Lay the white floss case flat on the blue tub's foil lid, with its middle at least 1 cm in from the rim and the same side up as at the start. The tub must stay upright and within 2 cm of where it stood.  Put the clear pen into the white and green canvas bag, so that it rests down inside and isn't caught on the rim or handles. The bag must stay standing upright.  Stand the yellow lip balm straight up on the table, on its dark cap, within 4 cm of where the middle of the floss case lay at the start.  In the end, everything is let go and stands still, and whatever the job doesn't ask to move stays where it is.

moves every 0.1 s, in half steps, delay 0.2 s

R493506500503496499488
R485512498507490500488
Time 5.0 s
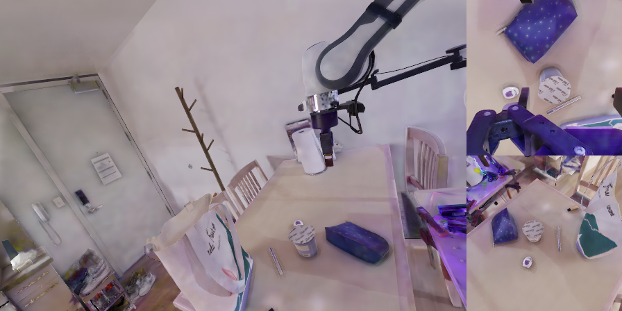C513 R554573403483599498461491408088e648473326

R470520496514480499483
R456528495522472499492
R443536494527464497486
R437542493530458497493
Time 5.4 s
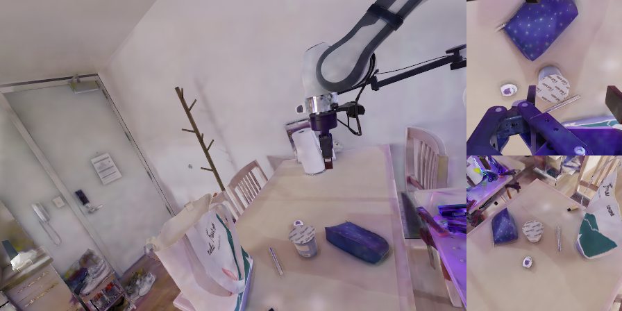C513 R552574402483598500465494407071e648473327

R430542493533454496489
R428542492534452494494
R428542492533452492490
R426542491534452490494
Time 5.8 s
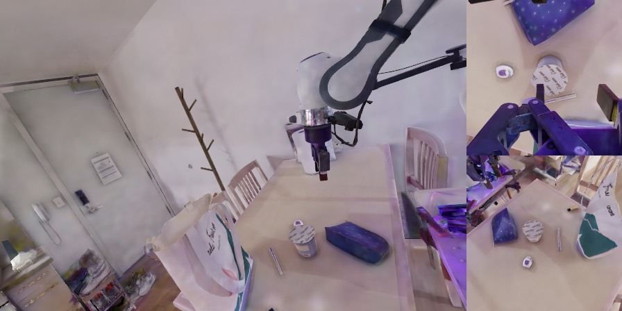C513 R543580400483598511483508402057e643471330

R425542493533452487493
R425544493533452487500
R424546495532456484500
R424546499532458484500
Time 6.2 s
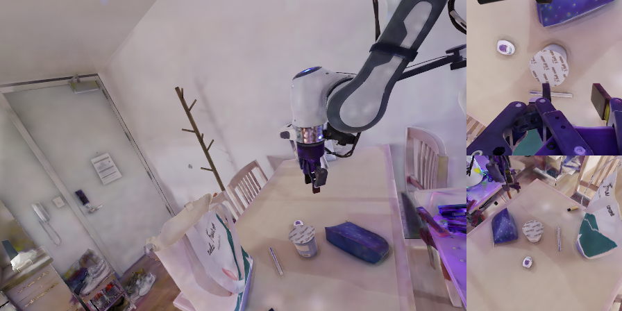C513 R533585398483596524508525404047e634468333

R422546502532460484500
R419548503531460483500
R419552503531462483500
R418554500529462482500
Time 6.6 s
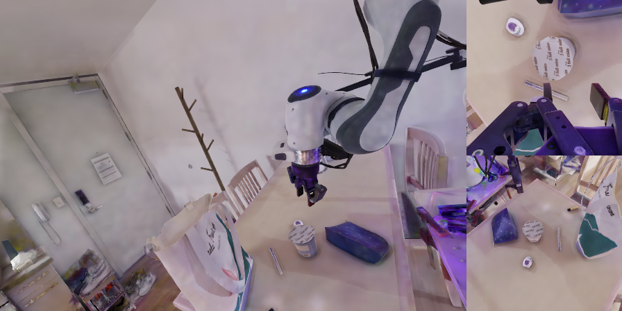C513 R524592395484592537533540414046e621466335

R418558500527464481500
R418560500528464480500
R421562504530466476500
R421562504530466476500
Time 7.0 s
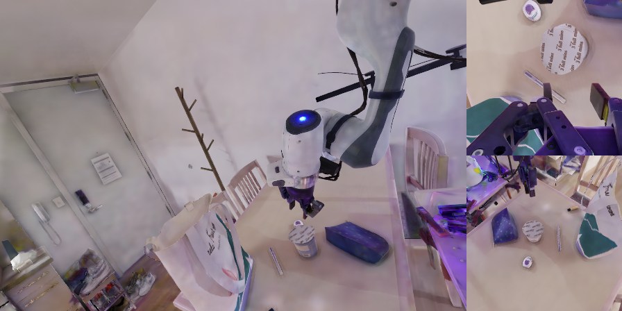C513 R516599394484586548554548431046e608466340

R422564502531468474500
R421566500530468473500
R422568498531468472500
R423570496531468472500
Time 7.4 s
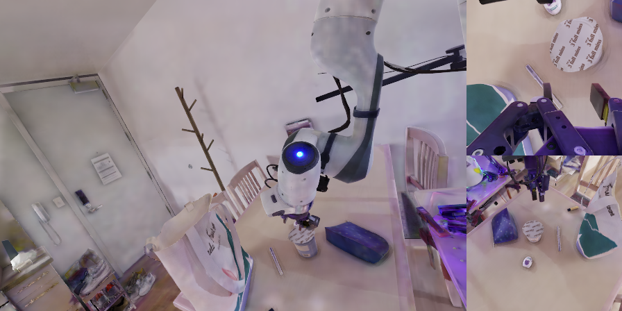C513 R508607393486580558572549451046e594470348

R425572497532468470500
R427572498531468467500
R428574499530468465500
R429574502531470463500
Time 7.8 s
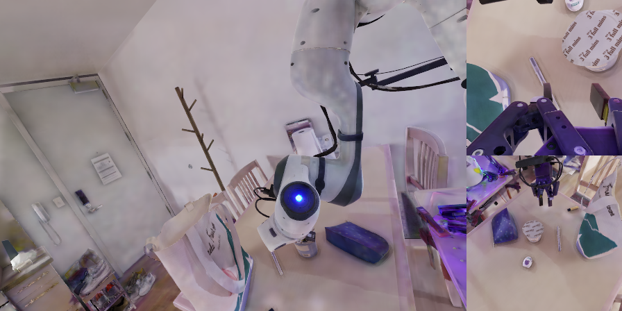C513 R500617392487572568585543471046e580476354

R432576504531470463500
R436576506530472462500
R450558510522480471500
R455554513521484473500
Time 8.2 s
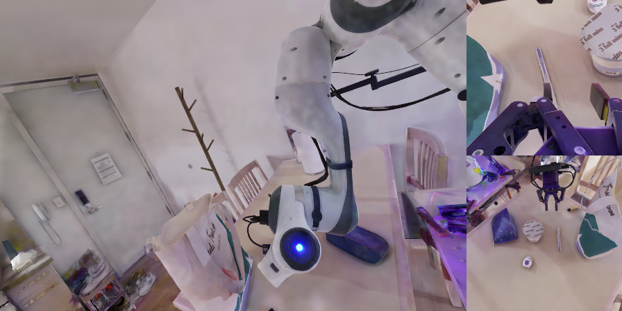C513 R493626391488564576595530490046e566486357

R458544517521484476500
R459540518520484477500
R465532512516488481500
R470528512515490483500
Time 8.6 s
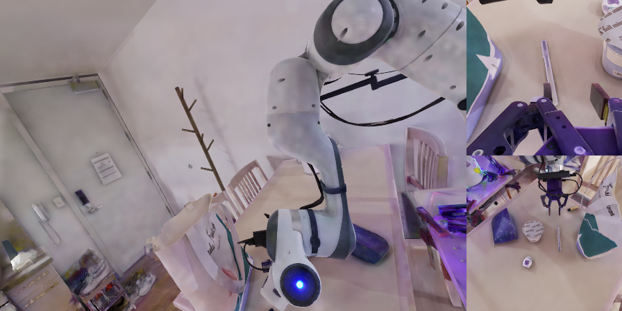C513 R489634392489558581599517501046e557495357

R471522513514492485500
R474518512513492487500
R474518512512492488500
R475514511511492490500
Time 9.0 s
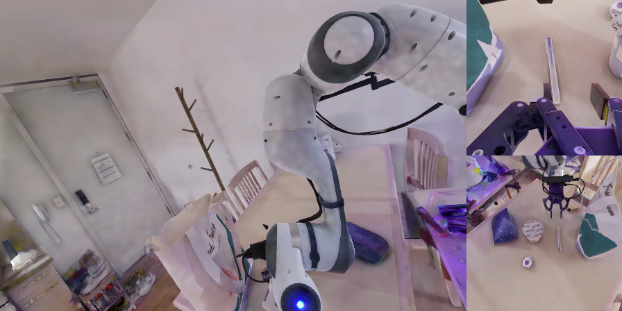C513 R487639392490554584599508507046e552501357

R477514512511492490500
R478514513512494488500
R479510511510494492500
R482506508508496495500
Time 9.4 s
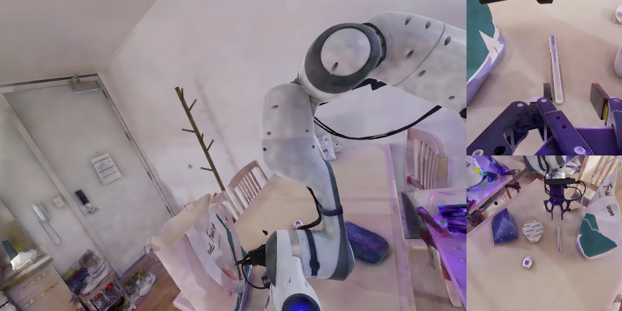C513 R486641393490552585599503510046e550504356

R484500507506498497500
R484496507505498499500
R484496507
R487496506
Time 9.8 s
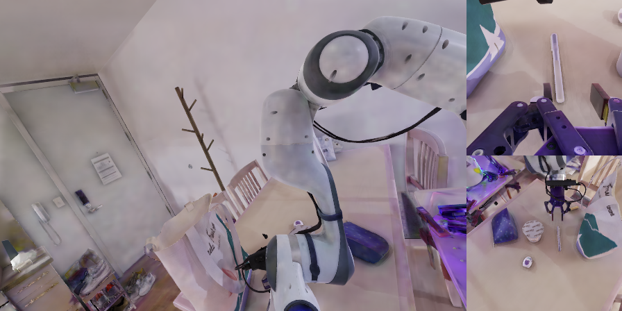C513 R485643393490550586599501511046e549506356

R488498505
R492500502
R495502501
hold
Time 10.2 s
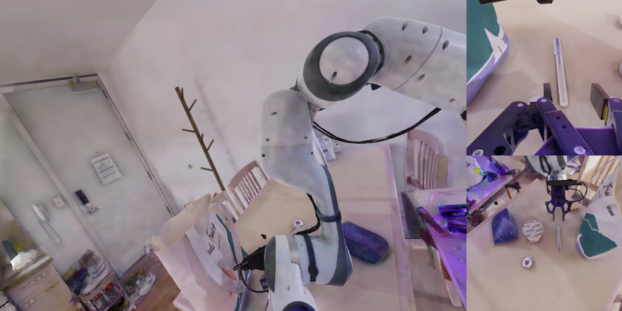C513 R484642394490549587599500511046e548507356

hold
hold
hold
hold
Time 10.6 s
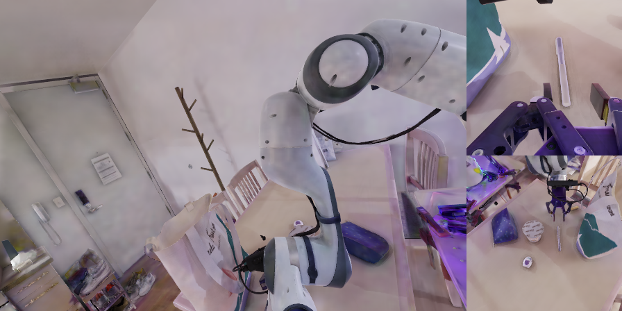C513 R483642394490549587599500512046e548508356

R501508505
R500516512
R499534521
R499548530
R497552528
R496550523
R495540513
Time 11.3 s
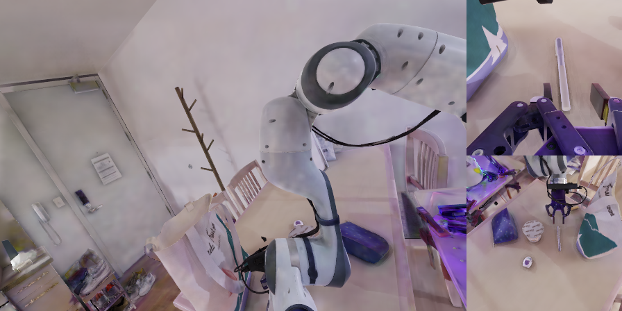C513 R484645398490547588599499512046e547510356

R494530506495500504500
R495520501494500506500
R497514498494500506500
R498510496494502506500
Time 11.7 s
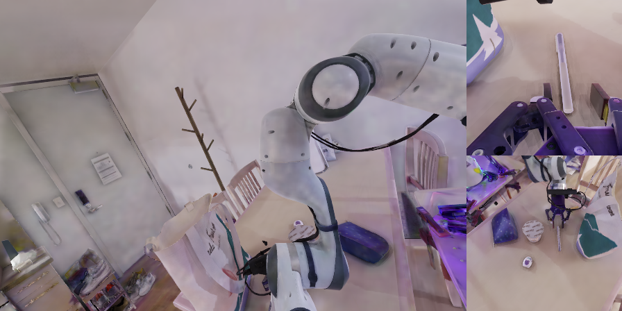C513 R483650401490546588599497512046e545514357

R498510496492502505500
R498510496492502505460
R499508497494502506460
R503506499495502504460
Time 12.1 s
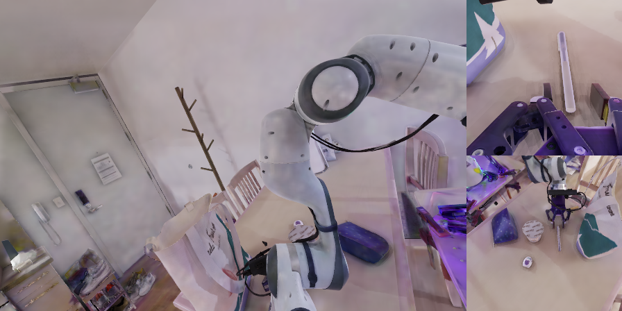C513 R483650400490547588599498513045e545515357

R503502499499502502467
R503500499500500500477
R503500499500500500487
R503500499500500500491
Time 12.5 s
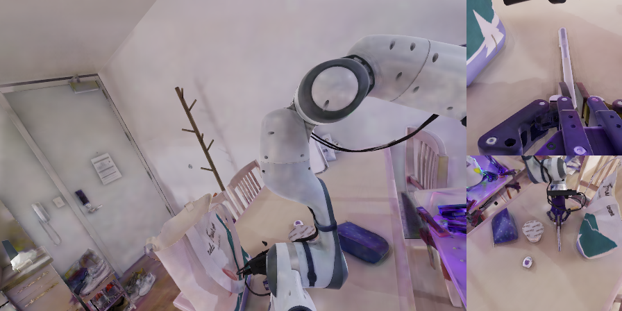C513 R483651400489548587599500512010e545514358

R503500499500500500490
R503500499500500500490
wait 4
R503488499
R503478499498500499490
R501448498493498500490
R500418496487498502490
R501374491479496504491
R503342488475494504491
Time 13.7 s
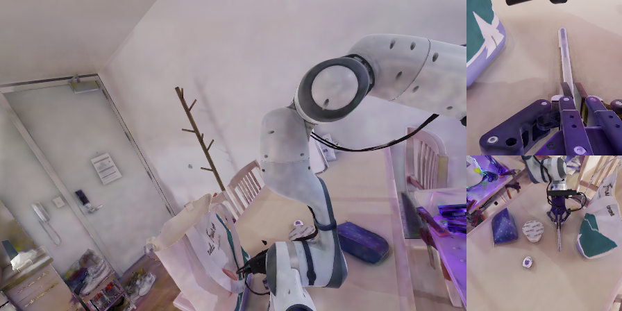C513 R482650400489549586599501512010e546512358

R510320483470494503491
R518358485477496500491
R521356480476496502491
R524358472472494500491
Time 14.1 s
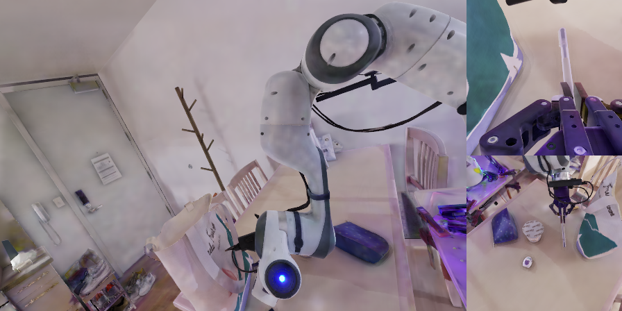C513 R479633400485559579599508513010e556498359

R518346466467494501491
R512328468466492503491
R510320467466492506491
R509320466466492506491
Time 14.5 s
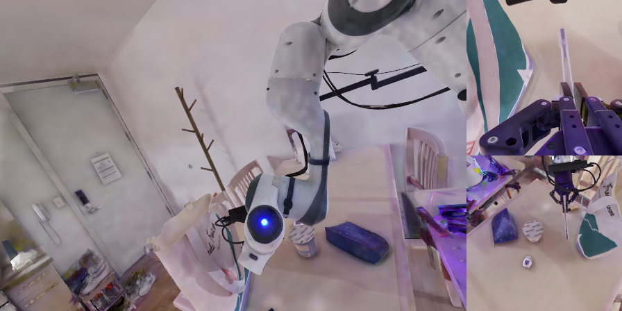C513 R478614397482570569598513513010e570483357

R506324462466492506491
R503328460465492505491
R498332460465490505491
R492336458465490505491
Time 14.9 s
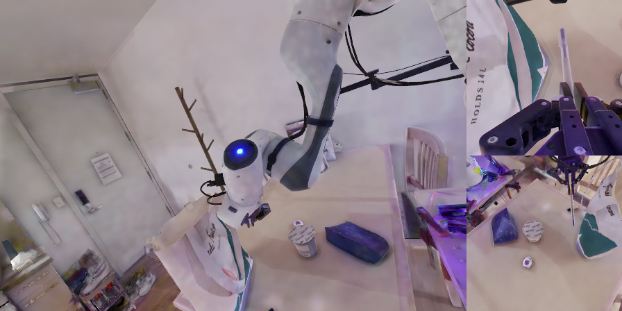C513 R477590393478581555598519511010e587472351

R485338459466490506491
R472340460466490506491
R462342461466492503491
R445348463462490501491
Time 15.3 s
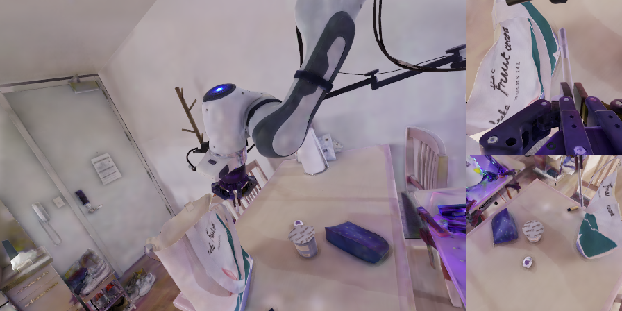C513 R474566388473589538596525508010e599468343

R429354463461490500491
R404374466460490502491
R382392467458488501491
R371430475461488500491
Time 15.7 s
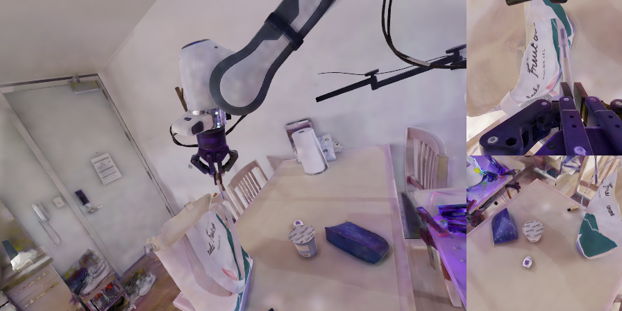C513 R469544385471593523596529504010e602467342

R367460482463488499491
R366478486468488499491
R398490484475488499491
R401494483479488499491
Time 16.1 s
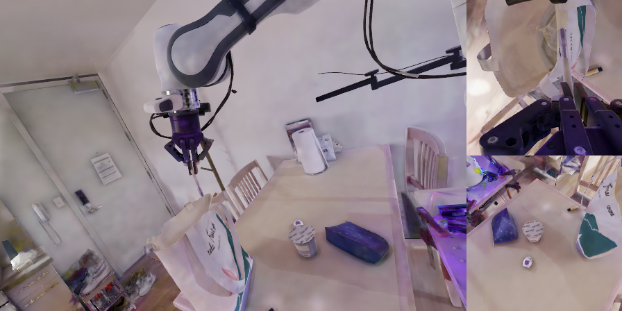C513 R455532384469595509595531500010e592471348

R400494480482488499491
R397492478484488500491
R410492479486490501491
R418494482488492500491
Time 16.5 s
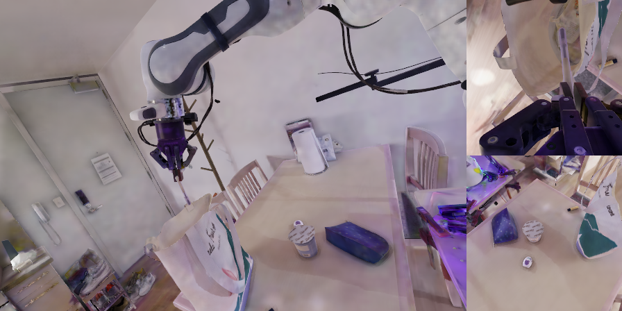C513 R442533385469595501595531498010e579477355

R429494483491492499491
R436492483494492499491
R443492482496494500491
R450492482498494499491
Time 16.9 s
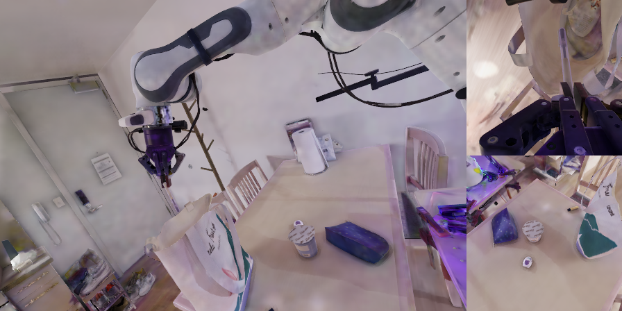C513 R432535385469595496595531498010e569484359

R459492483
R465490481
R467490481
R467490481
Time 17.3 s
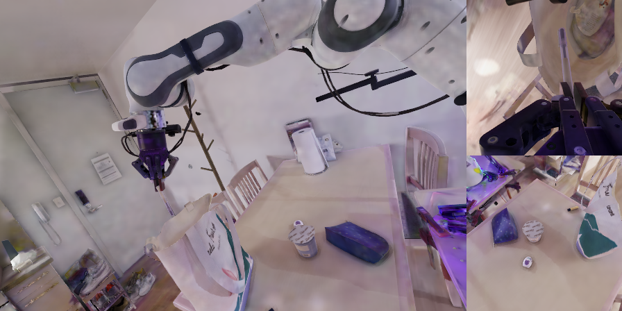C513 R427535385469595495595531499010e563490361

R470490480
R475490480
R482490480
R486490480
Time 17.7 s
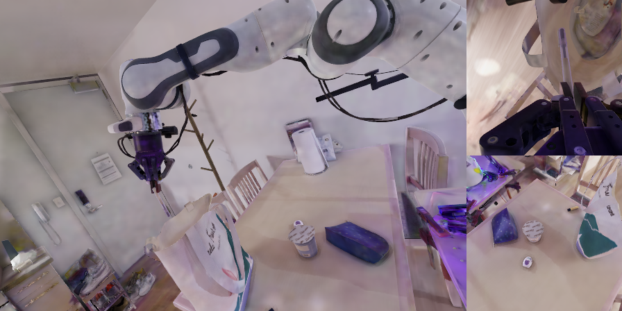C513 R424535385469595494595531499010e560494361

R491488481
R493488480
R493488480
R492490482
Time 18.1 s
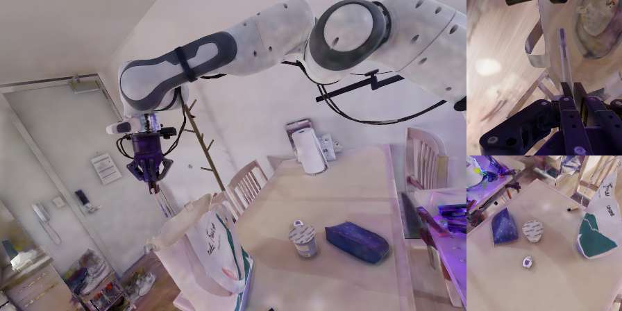C513 R423535385469595494595531499010e558496361

R494492487
R496496495
hold
hold
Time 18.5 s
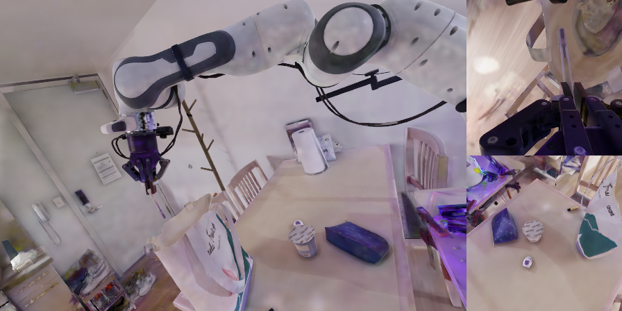C513 R422534382470595494595531501010e556497360

hold
hold
hold
hold
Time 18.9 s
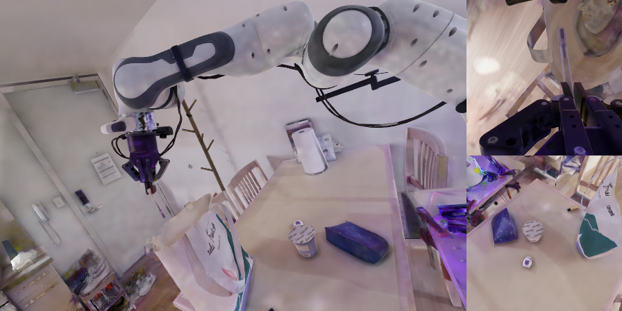C513 R422534382469595494595531500010e556498360

R500516500
R500530500497500498490
R496560502496498495491
R494584503496498495491
R492578505
R491584507497498498490
R493584508497498498490
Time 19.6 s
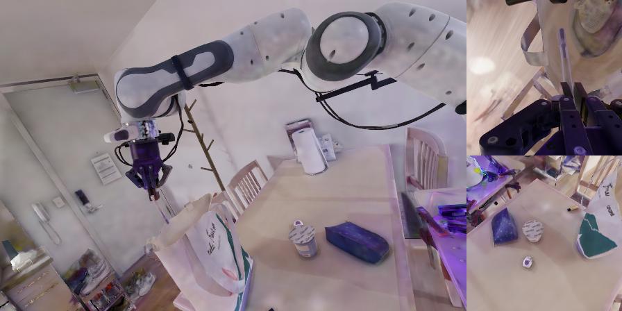C513 R421543383473596493596527500010e554500361

R493592508498496496490
R495568504
R495572504497496498490
R494576506498494499490
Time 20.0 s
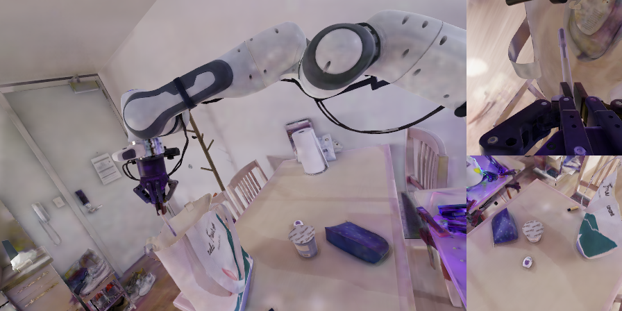C513 R420554384476597492597524499010e553503362

R494584506497494498490
R495594509497494498490
R495600509496494500490
R496586507497494501490
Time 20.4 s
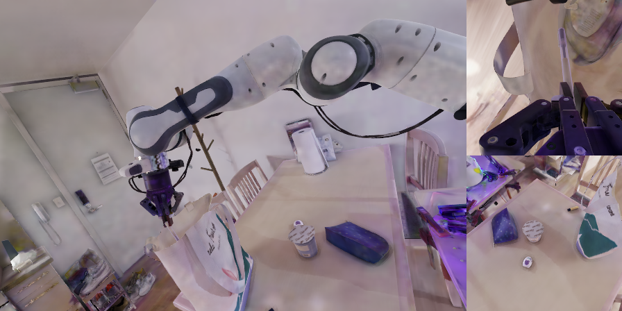C513 R420565384479597490598521500010e551507363

R499586506497494501490
R500586507497494501490
R500562504
R501562505497494501490
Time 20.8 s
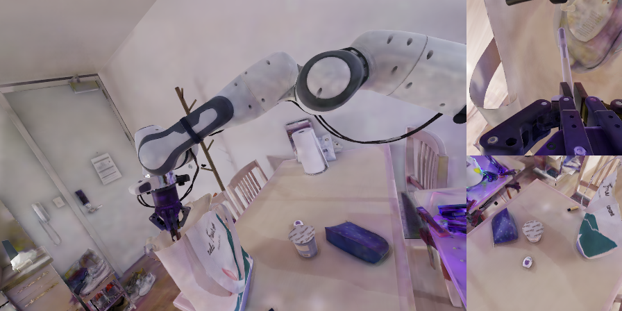C513 R420579385482598489598518501010e548511364

R501564505497494501490
R503570506497494501490
R501574505497494501490
R503574506497494501490
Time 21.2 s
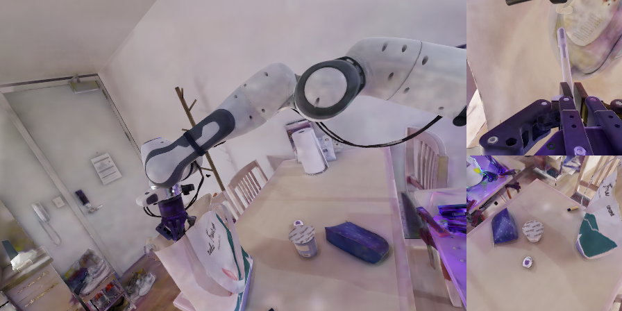C513 R420589386484598488599516502010e547515365

R503572506497494501490
R501564505496496502490
R501554505496496502490
R500540504498496503490
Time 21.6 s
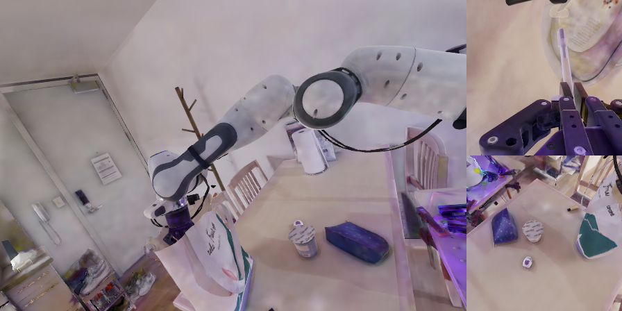C513 R421600387487598487599514502010e546519366

R498532503498496503490
R498526503498496503490
R496522502497496505490
R496518502499496506490
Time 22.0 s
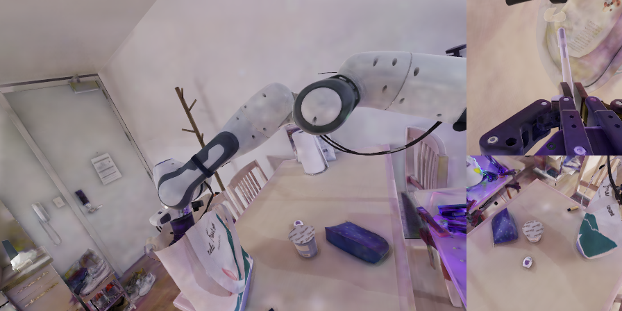C513 R422607387488598486599513503010e545522367

R496518502499496506490
R496520502500496504490
R499518502498496503490
R499516502498496503490
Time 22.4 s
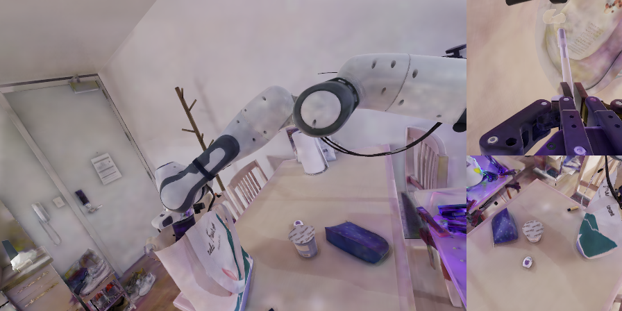C513 R422609388488598485599513503010e544524368

R496512502500496504490
R496508502499496506490
R495504501499496506490
R496502502499496506490
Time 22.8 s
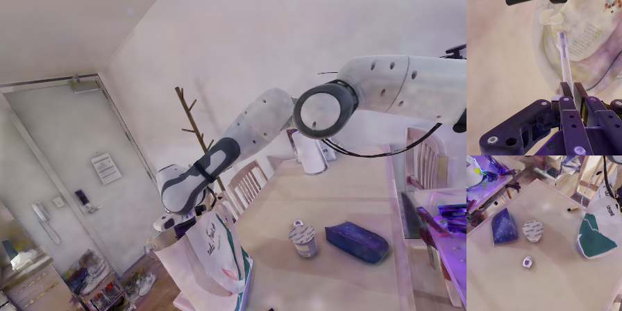C513 R423612388489598485599512503010e544524368

R497502501500496504490
R497502501500496504490
hold
hold
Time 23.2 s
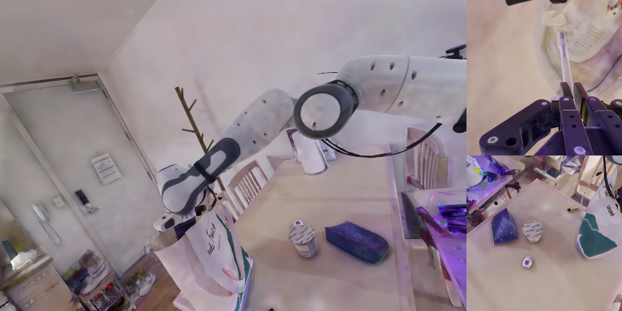C513 R422612388487598485599513504010e544525368

hold
R504500498
R504496498
R504494498
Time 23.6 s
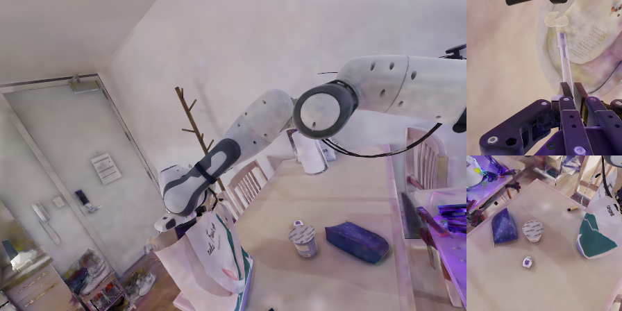C513 R422613388486598485599515505010e544525368

R503494499
R503494499
R503494499
R504496498
R504498498
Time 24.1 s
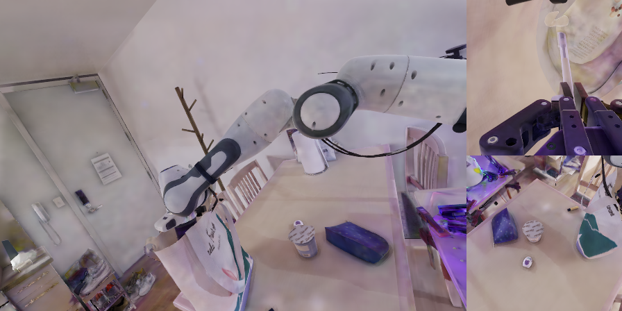C513 R422612388486598485599515505010e544524368

hold
hold
hold
hold
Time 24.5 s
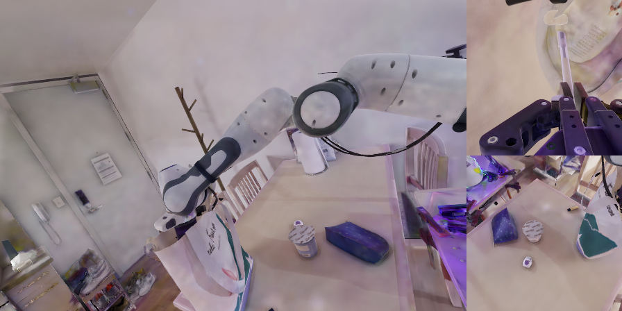C513 R422612388487598485599514505010e545524368

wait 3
R498500499500500500518
R498500499500500500518
R498500499500500500518
R498500499500500500509
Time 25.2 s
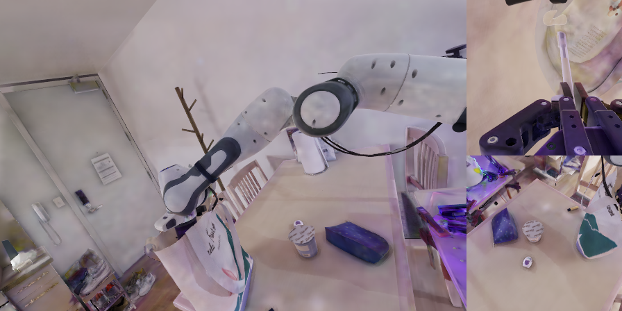C513 R422612388487598485599514505014e545523368

hold
hold
hold
hold
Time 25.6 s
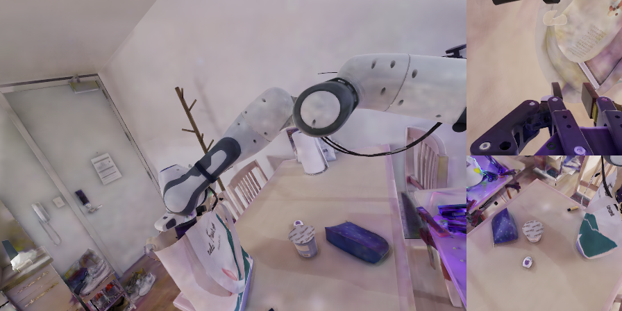C513 R422612388487598485599514505028e545523368

hold
hold
hold
R497490501
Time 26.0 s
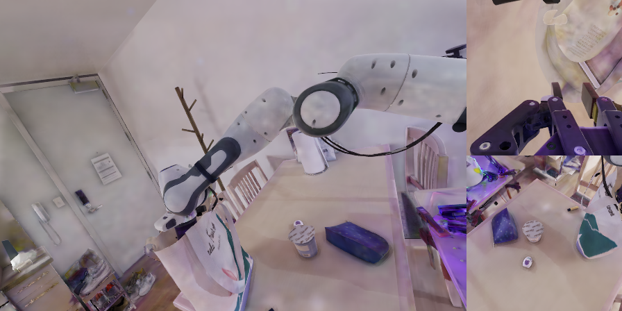C513 R422612388487598485599514505028e545523368

R497480501
R494458499501502503500
R493438496
R494416494501504503500
R496400491501506503500
R497388489502506504500
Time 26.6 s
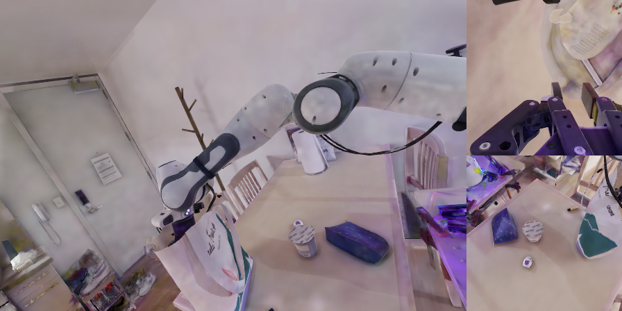C513 R421607388485598485598516505028e545521368

R500382488503506502500
R503378488503506502500
R505374487503508502500
R516376493503508502500
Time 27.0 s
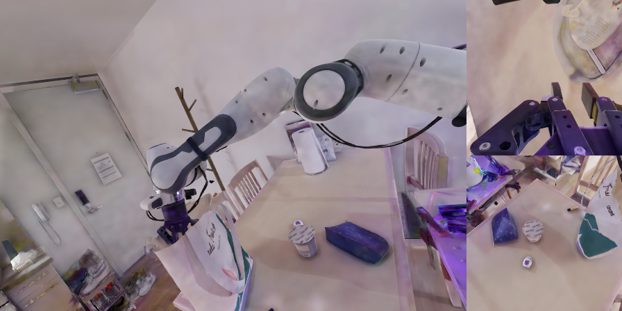C513 R419590387481597487598520504028e548515366

R523378500503508502500
R550394518503508499540
R573412534502508497540
R593444548501508494540
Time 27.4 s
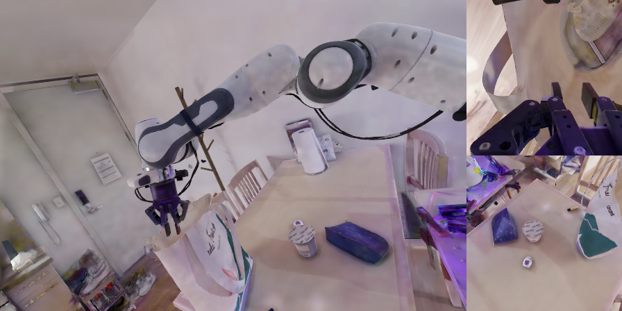C513 R419570386477597489597523503029e551506364

R605470555501508491532
R609488555501506491522
R587500538500502493513
R584504536501500494500
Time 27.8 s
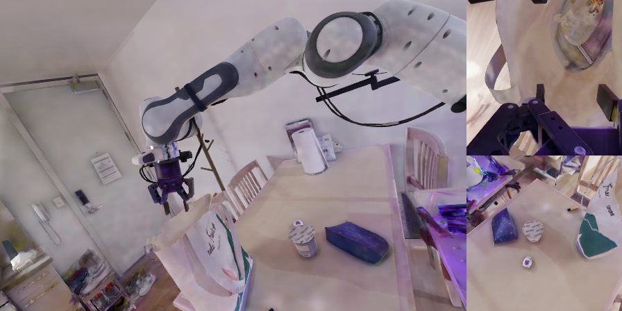C513 R429560393478597491598522499064e559497365

R582508539502500497500
R589510546502502497500
R573508541
R577510543503502499500
